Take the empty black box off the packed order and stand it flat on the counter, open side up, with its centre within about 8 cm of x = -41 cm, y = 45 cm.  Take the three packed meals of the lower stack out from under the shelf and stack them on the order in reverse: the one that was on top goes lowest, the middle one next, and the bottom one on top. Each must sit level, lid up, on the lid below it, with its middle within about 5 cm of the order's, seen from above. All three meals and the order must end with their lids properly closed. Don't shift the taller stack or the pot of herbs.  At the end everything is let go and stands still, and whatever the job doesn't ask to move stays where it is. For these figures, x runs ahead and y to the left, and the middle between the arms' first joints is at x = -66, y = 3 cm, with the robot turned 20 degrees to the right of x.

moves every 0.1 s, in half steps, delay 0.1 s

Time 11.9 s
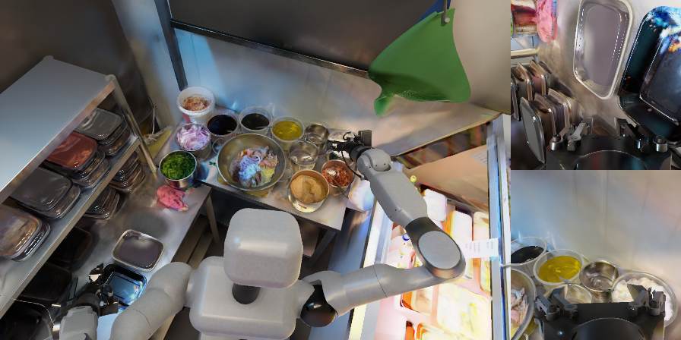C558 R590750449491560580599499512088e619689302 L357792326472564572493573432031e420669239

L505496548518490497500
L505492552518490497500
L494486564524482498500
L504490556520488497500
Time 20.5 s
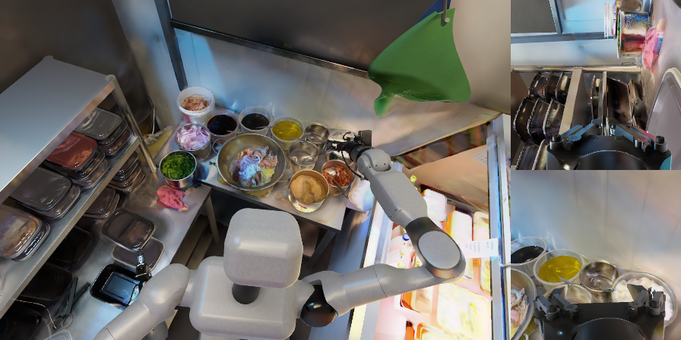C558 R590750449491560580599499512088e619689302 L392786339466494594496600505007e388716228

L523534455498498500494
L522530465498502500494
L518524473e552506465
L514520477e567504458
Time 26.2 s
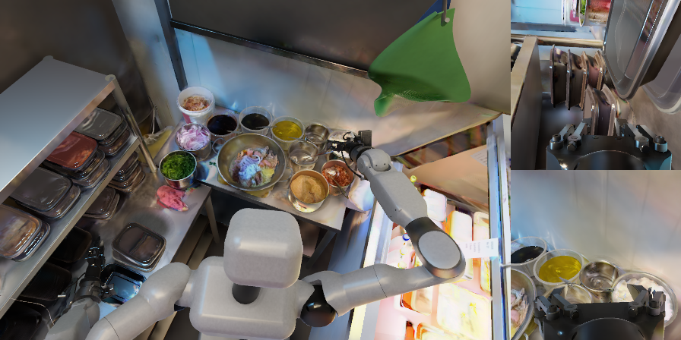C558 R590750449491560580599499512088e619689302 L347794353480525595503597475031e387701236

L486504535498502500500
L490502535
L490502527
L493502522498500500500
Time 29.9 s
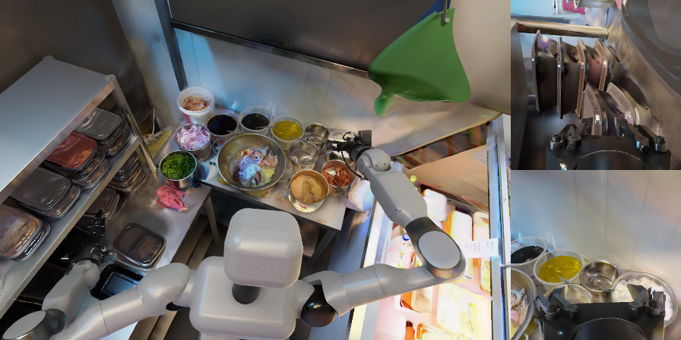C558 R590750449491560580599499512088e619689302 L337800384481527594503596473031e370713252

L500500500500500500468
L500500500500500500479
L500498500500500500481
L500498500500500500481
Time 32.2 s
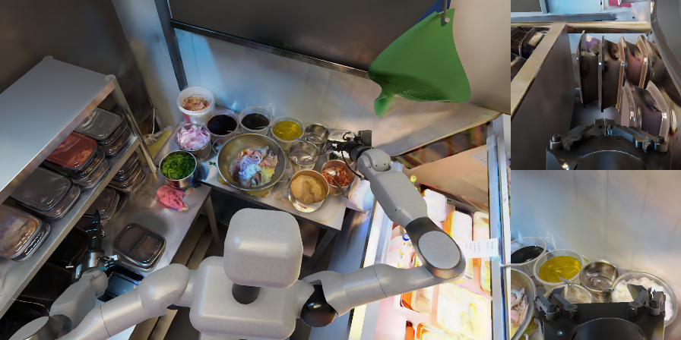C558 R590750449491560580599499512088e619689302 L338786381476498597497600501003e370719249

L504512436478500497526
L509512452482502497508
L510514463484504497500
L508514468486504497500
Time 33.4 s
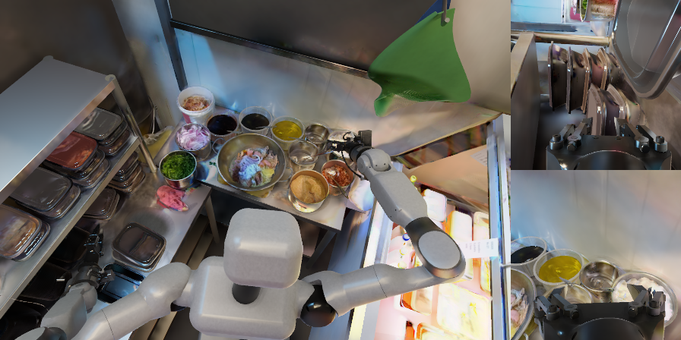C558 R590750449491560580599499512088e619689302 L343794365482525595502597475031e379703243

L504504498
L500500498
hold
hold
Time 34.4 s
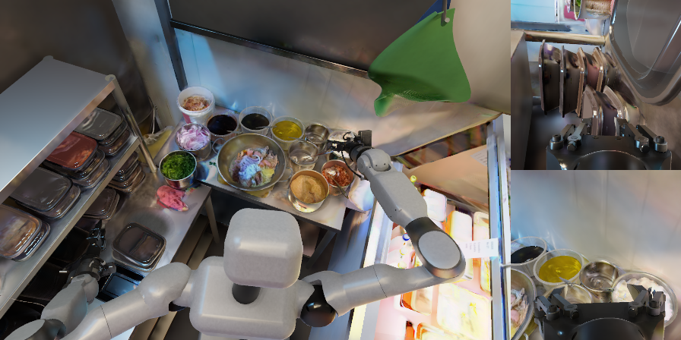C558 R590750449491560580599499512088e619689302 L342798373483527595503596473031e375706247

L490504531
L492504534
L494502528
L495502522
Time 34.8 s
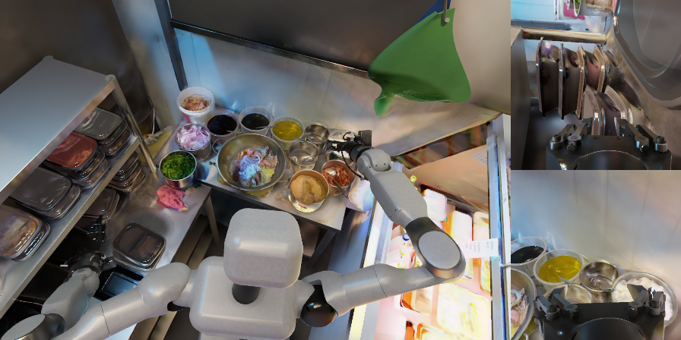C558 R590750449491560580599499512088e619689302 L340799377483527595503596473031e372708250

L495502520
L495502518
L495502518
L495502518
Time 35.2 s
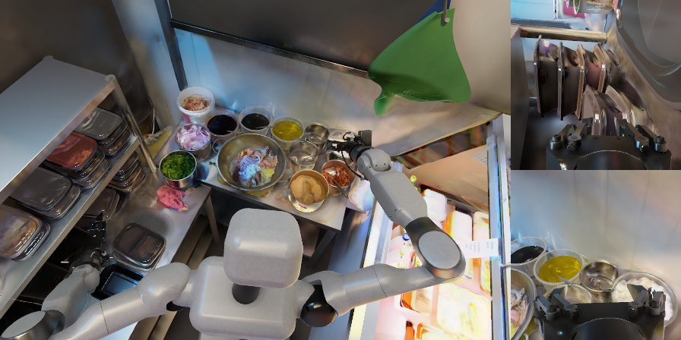C558 R590750449491560580599499512088e619689302 L339799381483527595503596473031e371710252

L497500514
L499500508
L500500506
L500500504
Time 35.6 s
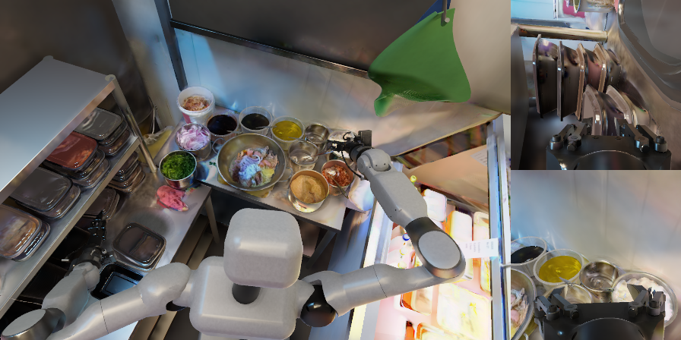C558 R590750449491560580599499512088e619689302 L339800383483527595502596473031e370711253

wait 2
L500500502500498500468
L500500502500498500468
L504498502502500498479
L502498502502500498480
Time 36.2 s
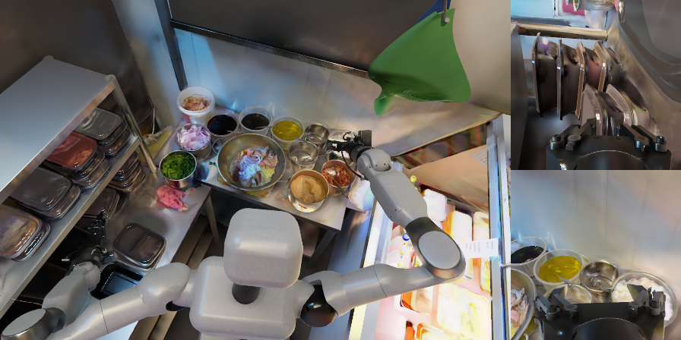C558 R590750449491560580599499512088e619689302 L339800383482527594503596473019e370711253

L500500500500500500482
L498502498498500500491
L498502498498500500491
L498502498500500500491
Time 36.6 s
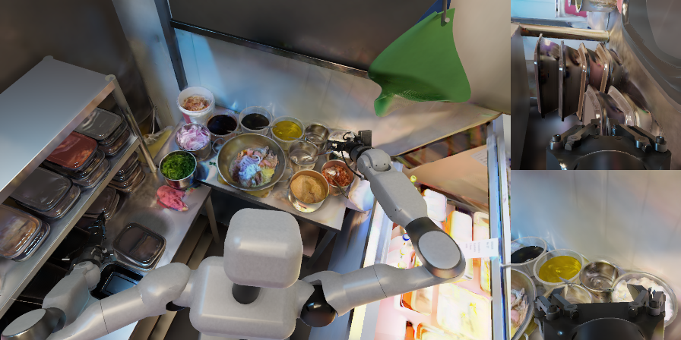C558 R590750449491560580599499512088e619689302 L339799384482527595503596473010e370711253

L500492496506498502491
L500484494514498503491
L502466494524498504491
L502456494530496506491
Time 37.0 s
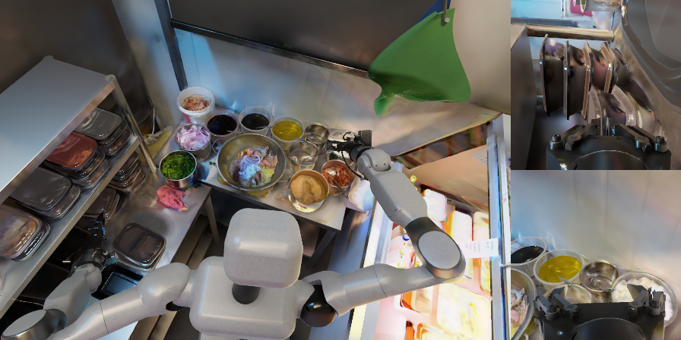C558 R590750449491560580599499512088e619689302 L339797382481520596502598480009e370713253

L502452496534494506492
L504450496536496506493
L504466500522498503494
L500488502506500500494
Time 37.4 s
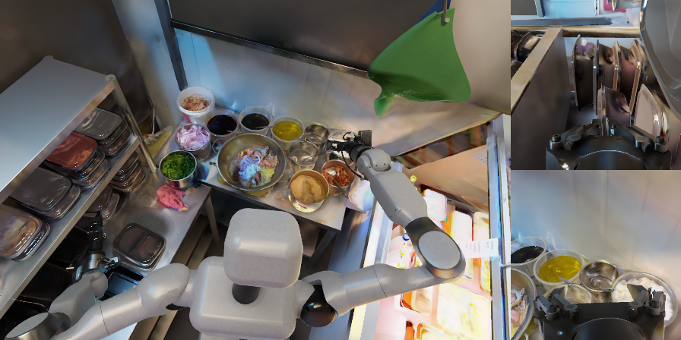C558 R590750449491560580599499512088e619689302 L340788380477499597498600501006e369718252

L500492504
L500490502
L500490502
L500490502
L498490502
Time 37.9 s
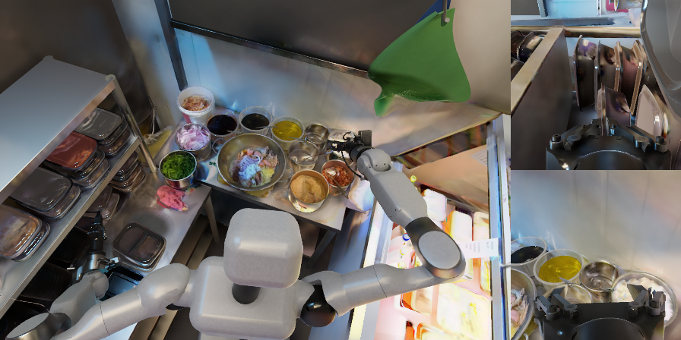C558 R590750449491560580599499512088e619689302 L340788380478498597498600502006e368718252

L498494502
hold
hold
hold
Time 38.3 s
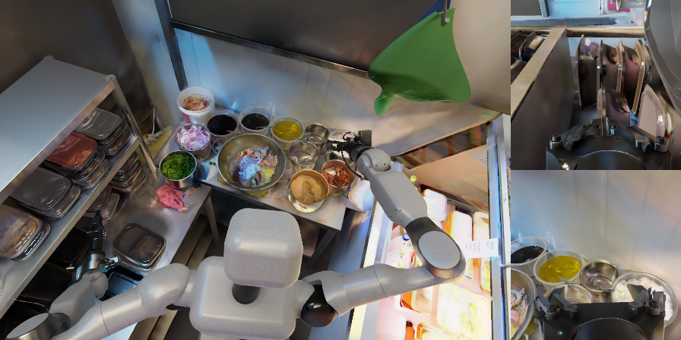C558 R590750449491560580599499512088e619689302 L340787380478497597498600502006e369718251

hold
L511484489500506500494
L522468477500510500494
L531464462498514502494
L543466457498520500494
L545464455498520500494
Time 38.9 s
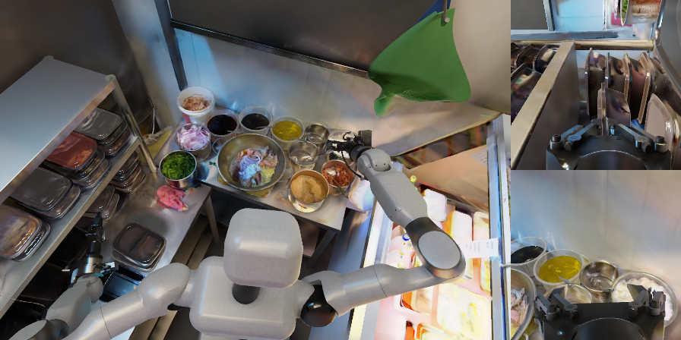C558 R590750449491560580599499512088e619689302 L345781375487497599498600503006e373713247

L524478472498512500494
L530488468500512500494
L547492459500518500494
L550496447498518500494
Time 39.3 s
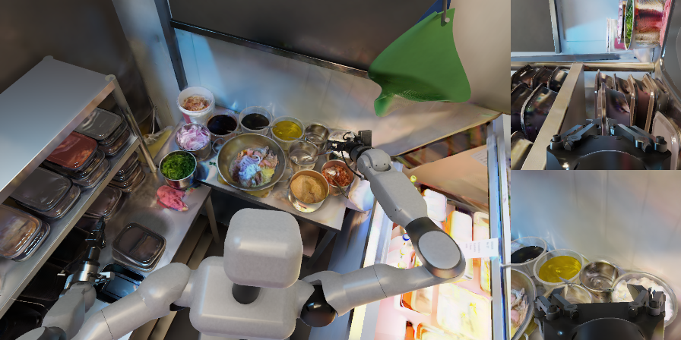C558 R590750449491560580599499512088e619689302 L354776369499497600498600503006e377707243

L530500464498512500494
L530502464500510498494
L543502455500514498494
L548506445498516500494
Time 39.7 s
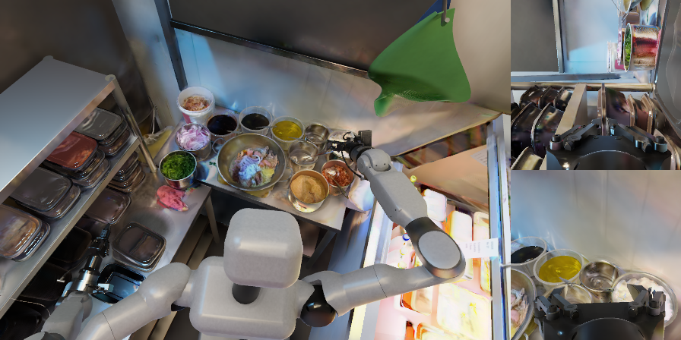C558 R590750449491560580599499512088e619689302 L363775361511497599498600504006e381704241

L531506462500510500494
L529506462500510498494e518508475
L541506451500514498494e526510468
L542504445500514500494
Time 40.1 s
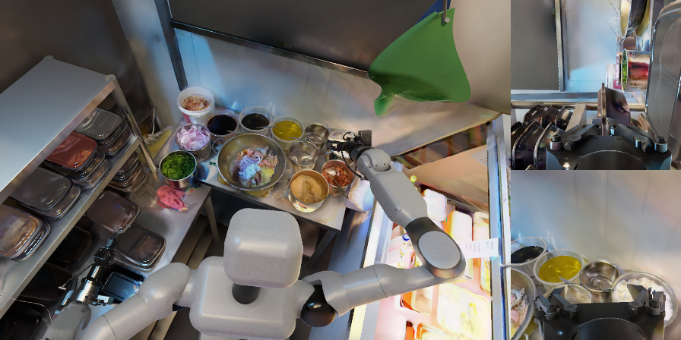C558 R590750449491560580599499512088e619689302 L372776352522497598499600504006e384704237

L526504464500508500494
L528506464500510498494e522512475
L541510451500514498494e526516468
L542508445500514500494
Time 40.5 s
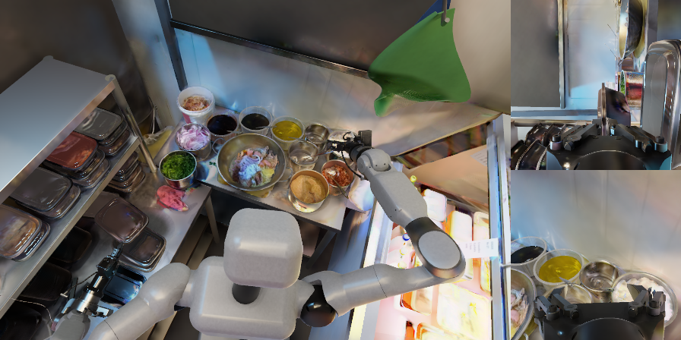C558 R590750449491560580599499512088e619689302 L380777343531496595499600504006e388705233

L526506464500508500494
L524512468500508498494e515514481
L531516462500510498494e518520477
L526514464500508500494
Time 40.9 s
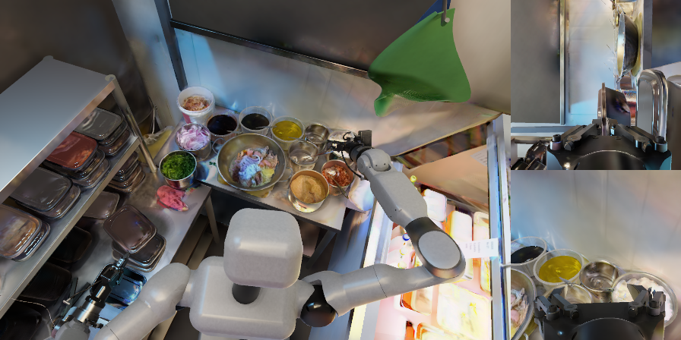C558 R590750449491560580599499512088e619689302 L388779334540496592500600504006e391707229

L522512471500506500494
L518510477500504498494
L511506485
L502512494e507516488
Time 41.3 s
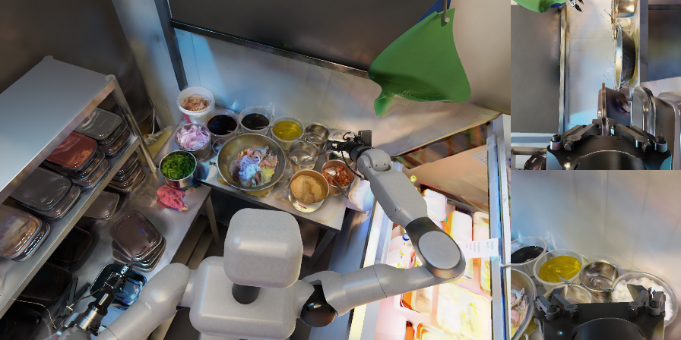C558 R590750449491560580599499512088e619689302 L392781329544496590500600505006e392709227

L500516498e505522488
L500516500
L500516500
L500518500
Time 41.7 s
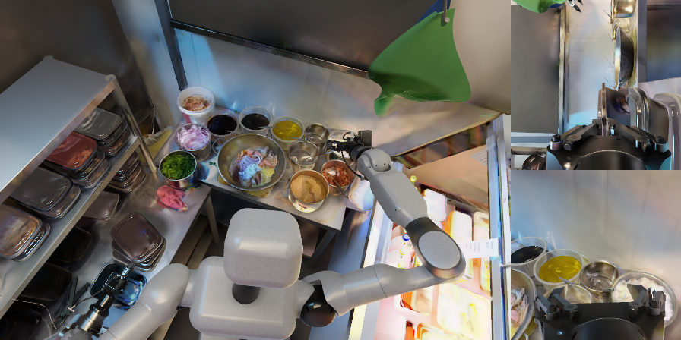C558 R590750449491560580599499512088e619689302 L392783328544496590500600505006e393712226

L502518500
L502512500
L502508500
L500506500
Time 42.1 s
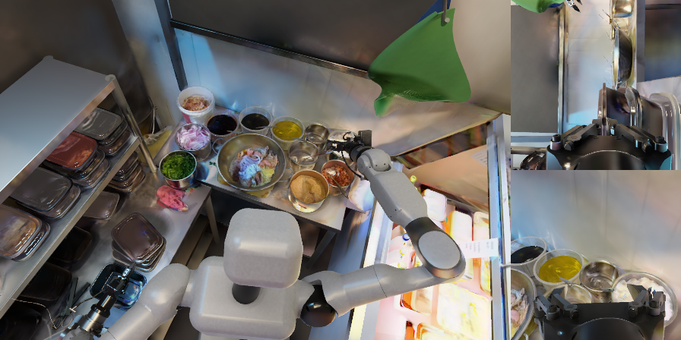C558 R590750449491560580599499512088e619689302 L392785328544495590500600505006e392714226

L500506500
L500504500
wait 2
L500502500500502500526
L500502500500502500526
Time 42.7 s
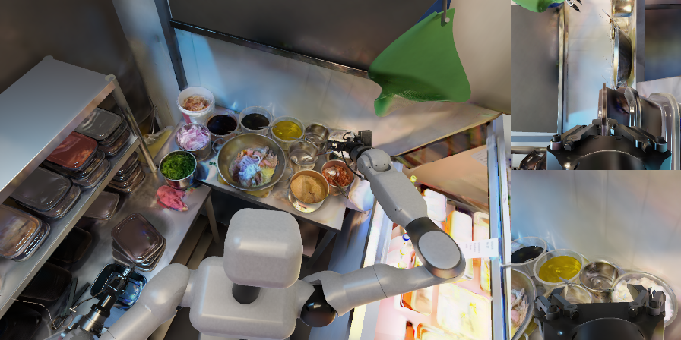C558 R590750449491560580599499512088e619689302 L392785328543495590500600505006e392714226

L500500500500500500521
L502498500500500500506
hold
hold
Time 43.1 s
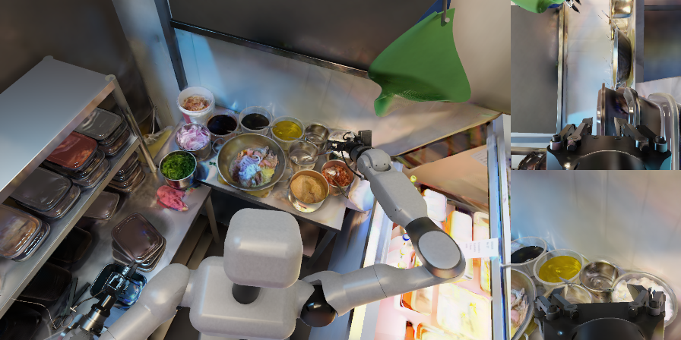C558 R590750449491560580599499512088e619689302 L392786329544496590500600505031e392714226

hold
L488500471
L478500444
L473506446
L457512483492490503500
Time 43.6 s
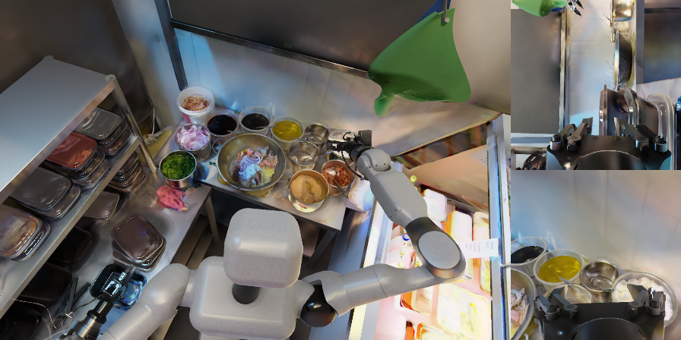C558 R590750449491560580599499512088e619689302 L390786322545495589501600505031e393714225

L433512514491482507500
L429512519487480507500
L453510509492488505500e491482511
L459508517492488505500e487478515
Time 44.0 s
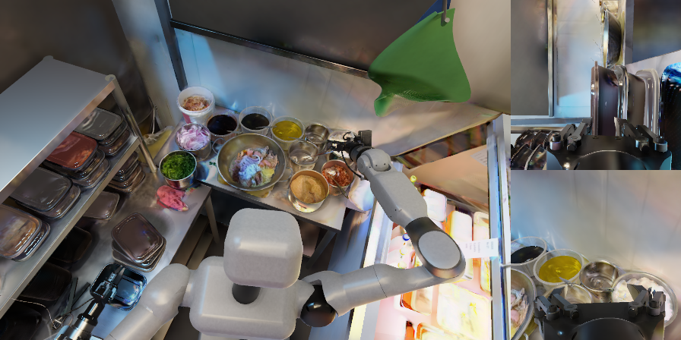C558 R590750449491560580599499512088e619689302 L379788323534503594497600498031e396714223

L446516532486484503500
L441514538486482505500
L466508528492490503500
L468508530492490501500e478476527
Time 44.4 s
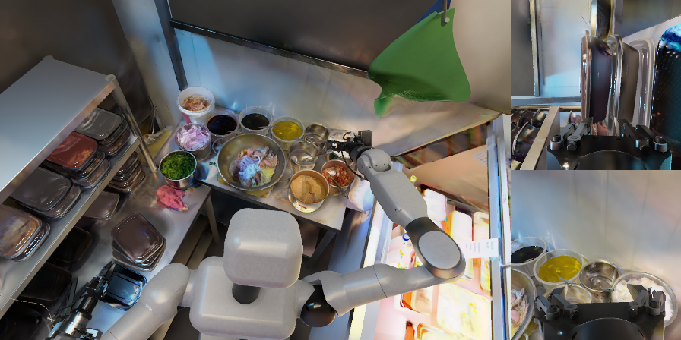C558 R590750449491560580599499512088e619689302 L368791329523512597495599489031e394710226

L453514541488484503500e472466536
L453518549484484503500
L472510532490490501500
L475510538492490501500
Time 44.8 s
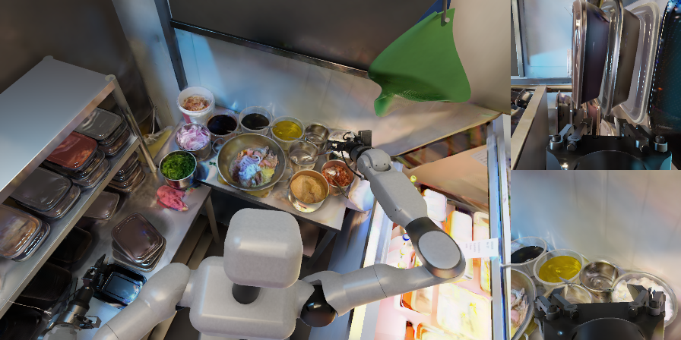C558 R590750449491560580599499512088e619689302 L358794336512520597495598480031e390705231

L463518550488484501500e478480531
L464516562486484501500e474478536
L481512541490490501500
L485510543492490499500
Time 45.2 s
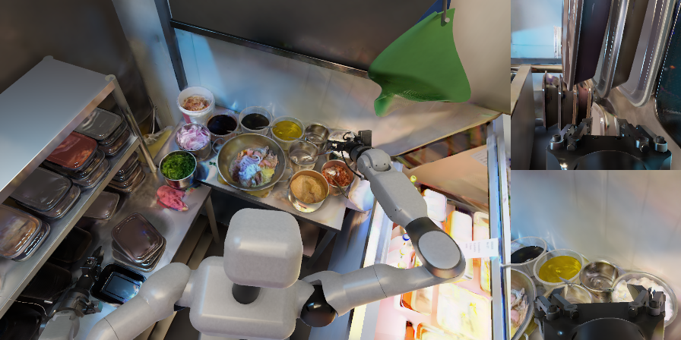C558 R590750449491560580599499512088e619689302 L350798345501529596497596471031e386702236

L476520555490486499500
L482518567490486499500
L489514549492490499500
L495512540496494500500
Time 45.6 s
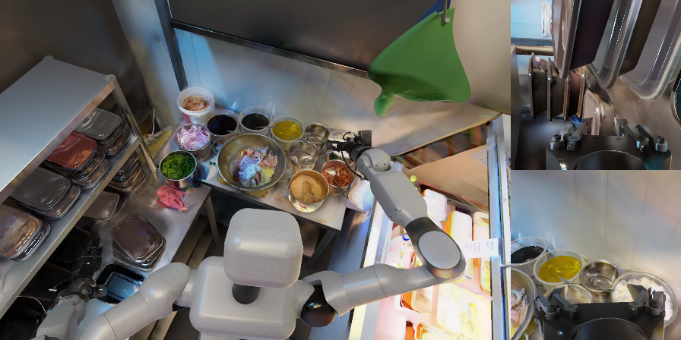C558 R590750449491560580599499512088e619689302 L345801355491535593501593465031e383702239

L494516536496494500500
L498516536496496498500
L498510532498496498500
L496508526
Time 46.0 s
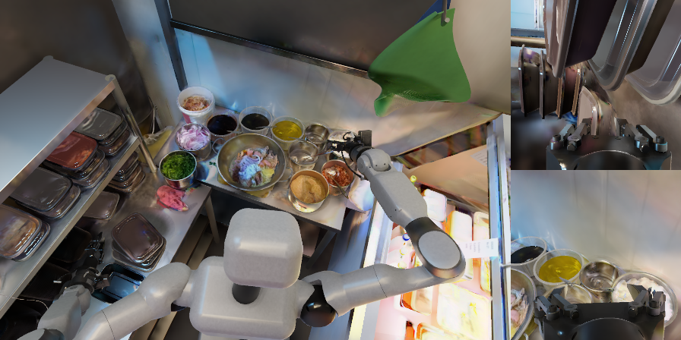C558 R590750449491560580599499512088e619689302 L343805361487539591503592461031e380703242

L499508522498498500500
L497508518
L499504518498498500500
L499506516
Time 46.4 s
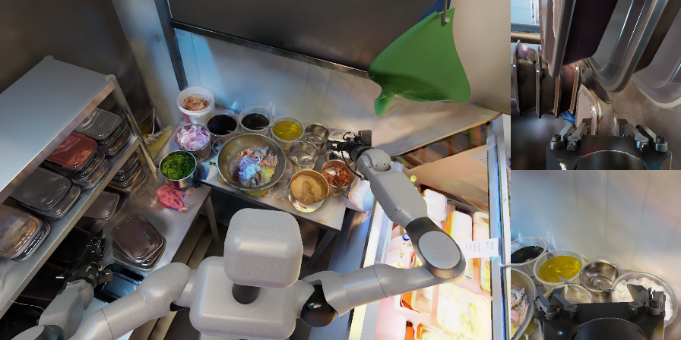C558 R590750449491560580599499512088e619689302 L342806364485540590504592460031e378705244

L499506518500498500500
L499504512
L502502506
hold
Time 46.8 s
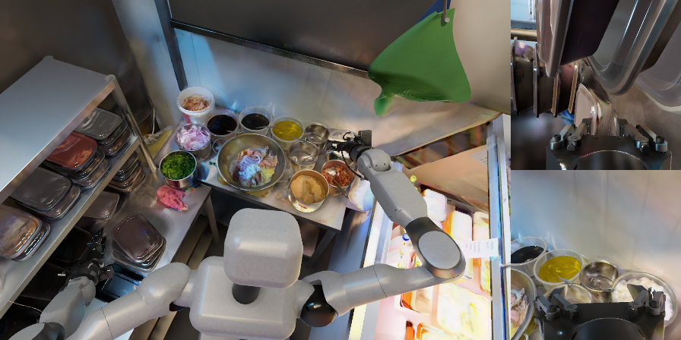C558 R590750449491560580599499512088e619689302 L342807366484540590505591460031e376706245

hold
hold
hold
hold
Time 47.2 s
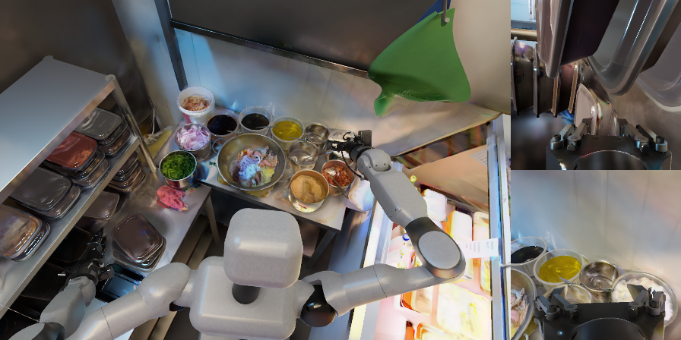C558 R590750449491560580599499512088e619689302 L342807367484540590505592460031e376706245

hold
hold
hold
hold
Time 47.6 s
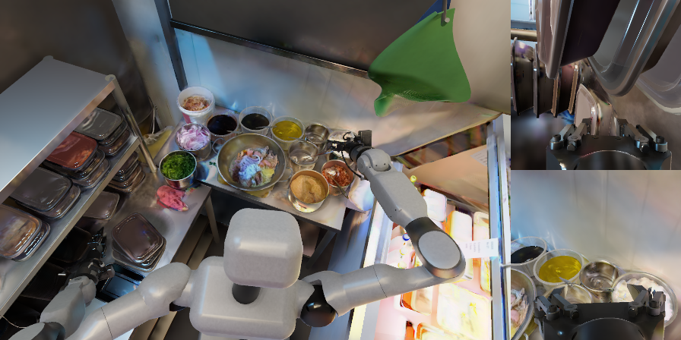C558 R590750449491560580599499512088e619689302 L342807367484540590505592460031e376706245

hold
hold
hold
hold
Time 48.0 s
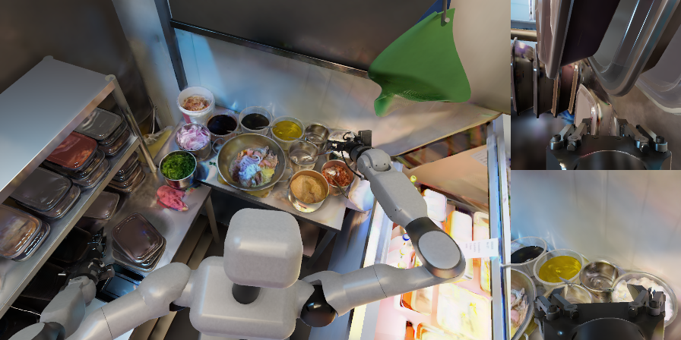C558 R590750449491560580599499512088e619689302 L342807367484540590505592460031e376706245

hold
hold
hold
hold
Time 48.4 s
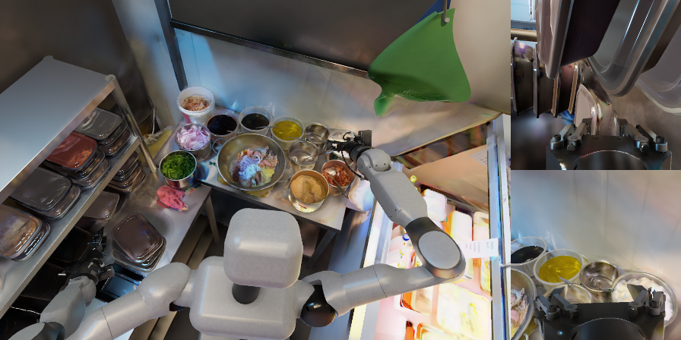C558 R590750449491560580599499512088e619689302 L342807367484540590505592460031e376706245

hold
hold
hold
hold
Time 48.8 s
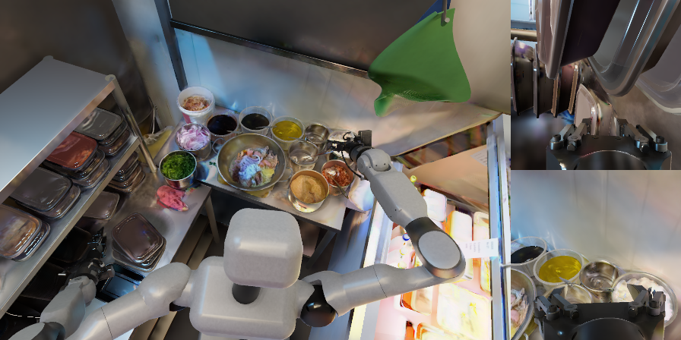C558 R590750449491560580599499512088e619689302 L342807367484540590505592460031e376706245

hold
hold
hold
hold
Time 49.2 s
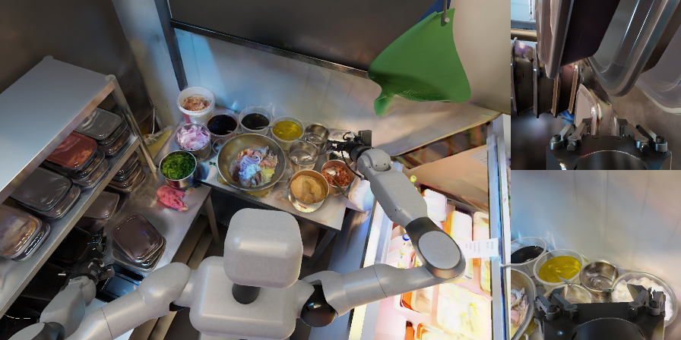C558 R590750449491560580599499512088e619689302 L342807367484540590505592460031e376706245

hold
hold
hold
hold
hold
